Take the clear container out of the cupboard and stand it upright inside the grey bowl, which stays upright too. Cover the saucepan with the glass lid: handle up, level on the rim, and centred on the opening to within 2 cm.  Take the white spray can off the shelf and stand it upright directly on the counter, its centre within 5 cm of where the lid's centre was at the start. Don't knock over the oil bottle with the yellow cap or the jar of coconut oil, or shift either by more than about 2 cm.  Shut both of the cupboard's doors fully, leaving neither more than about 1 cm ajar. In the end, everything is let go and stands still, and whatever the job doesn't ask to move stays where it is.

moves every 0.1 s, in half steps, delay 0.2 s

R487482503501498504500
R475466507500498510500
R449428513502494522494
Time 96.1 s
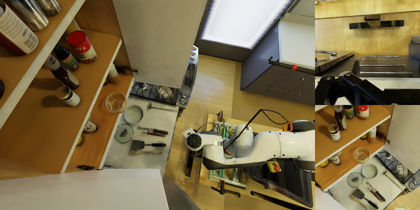C569 R559762277524597506471513405088e660667266

R428394523501492530494
R412362531503490539490
R403344536504490543495
R399338538505488545491
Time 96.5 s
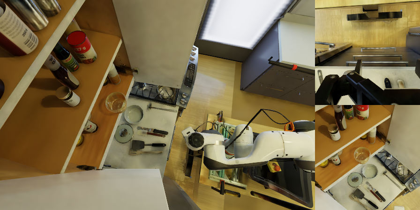C569 R552753278515599506472510405081e661667266

R398338539505488545495
R396340541506488542491
R396342541506488542495
R392346542506488542492
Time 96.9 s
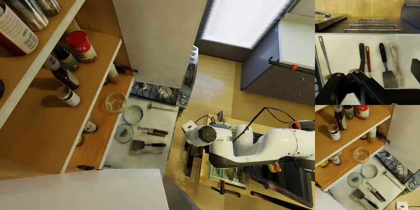C569 R537731282491599508475505403071e663668266

R388348543506488539495
R379356545508490538492
R370360547506490536495
R359370548507492533493
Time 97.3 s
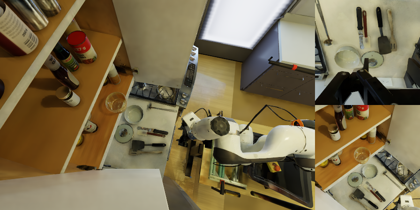C569 R523708286468594508479501402061e661667267

R350378550505492532500
R341388552507492531493
R334396553506494529500
R327408553506496526494
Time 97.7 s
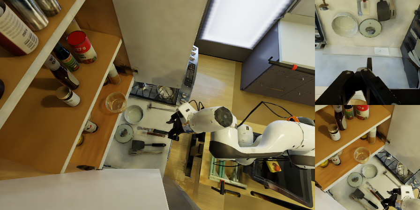C569 R504689291450586509482500402053e652664270

R320414554505496525500
R320428554504498520495
R320436554504498517500
R337450550504498515500
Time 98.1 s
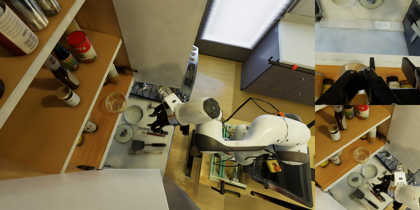C569 R482677298438578510483500401046e636662274

R353458545504500512500
R385466537503500510500
R409468531504500507500
R441472522504500505500
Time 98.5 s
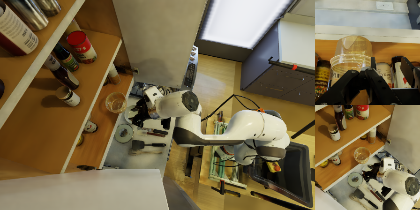C569 R460672304432573510483499401043e617664278

R465476518
R483480514
R492484512
R496488511
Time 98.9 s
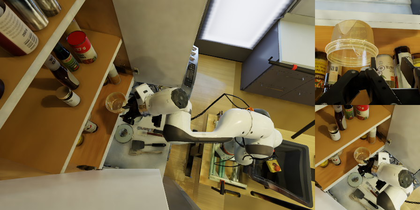C569 R452670306430571510483498401043e608666280

R498492510
R498496510
R498498507
hold
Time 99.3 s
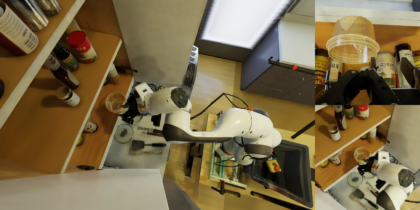C569 R451668306430571511483499401043e607666280

hold
hold
hold
hold
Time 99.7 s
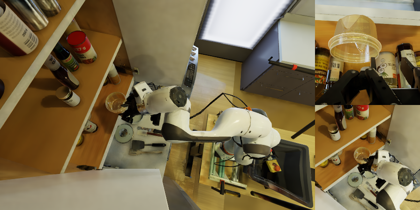C569 R451668307431571512483500401043e606667281

hold
R488510502
R477520506
R455536514
R438546519
R441536520
R440532518
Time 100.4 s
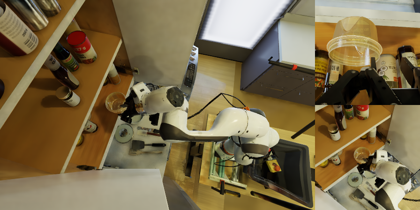C569 R449672308432572511483500401043e604668281

R446526513501502507500
R452520511501502507500
R464512506499502506500
R468510505
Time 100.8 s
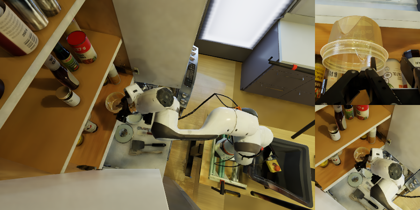C569 R441678310432573512483500401043e597670283

R471506503
R473506502
R473508502
R476506502
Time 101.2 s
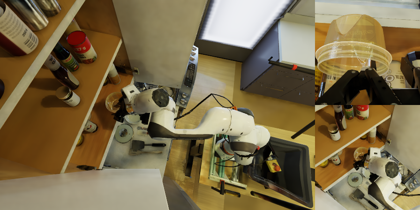C569 R438681311432573512483500401043e594672283

R477506501
R477506501
R479504499
R480502498
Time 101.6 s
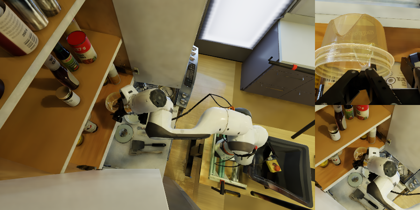C569 R436683312432573512483500401043e592673284

R485498497
R487494497
R489494496
R489494496
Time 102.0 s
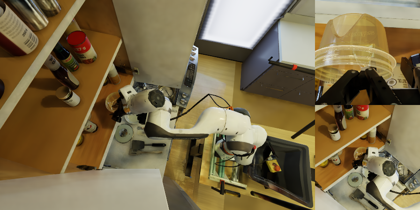C569 R435684312432573512483500401043e591674284

R489494496
R492496496
R493498495
R497500497
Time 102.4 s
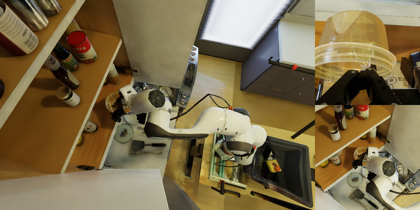C569 R434684312431572512483500401043e591674284

hold
hold
hold
hold
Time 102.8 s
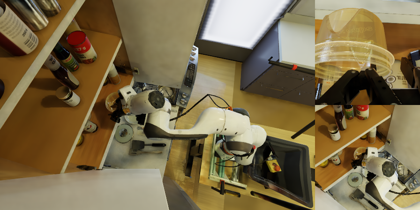C569 R433683312430571512483499402043e591674284

R501500502502500499460
R503500500502500499460
R502500499500500500460
R502500499500500500469
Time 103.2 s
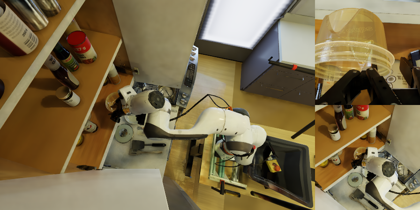C569 R433683312431571512482500402036e591674284

R502500499500500500478
R502500499500500500486
R502500499500500500486
R502500499500500500487
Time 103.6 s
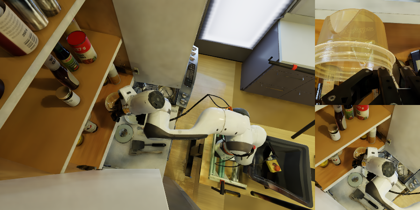C569 R433683312431571512482500402013e591674284

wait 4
R514484499
R525466495
R568456491
R611452487
R656474486
R690496487499502496490
R680558496498504494490
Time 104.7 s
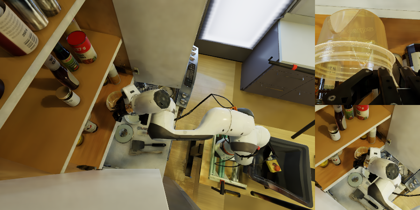C569 R439677310429569513482500402013e597671283

R655614503498504494490
R603666512496504495490
R558692520496504495490
R527700527495504497490
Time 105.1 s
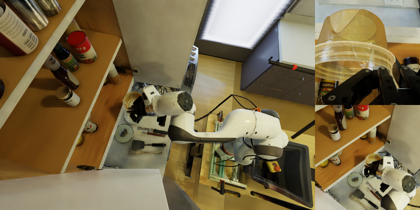C569 R460681310431571515480501402013e617664278

R511694530
R499682534496504498490
R489674537
R473668543498504501490
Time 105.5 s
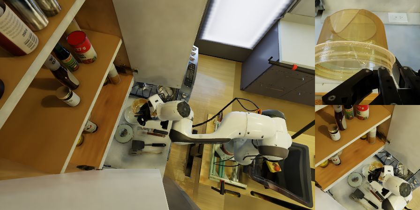C569 R463710314433573516478501403013e620663278

R461666547
R449664552500504503490
R439662558
R431658561501504504490
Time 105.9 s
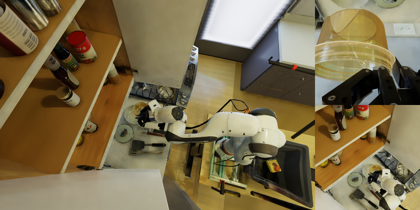C569 R460736319434573517475500403013e611665281

R422654566501504504490
R417652565501504504490
R412652566501504504490
R414650562501504504490
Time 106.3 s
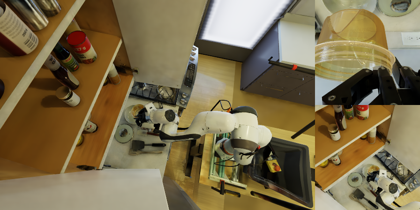C569 R453761326434573518473500404013e595673286

R419648559
R427630549
R436612545
R447582536
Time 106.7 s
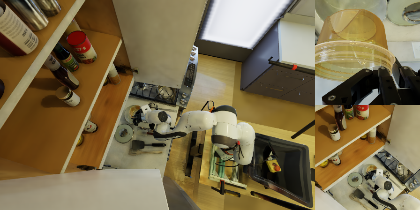C569 R444784332434572520471500404013e579685292

R456558531
R466530522
R475510517
R483500514
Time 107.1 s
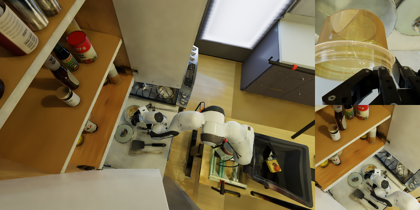C569 R439798336434572520471500404013e570696296

R487496513
R490496513
R494500512
R496502508
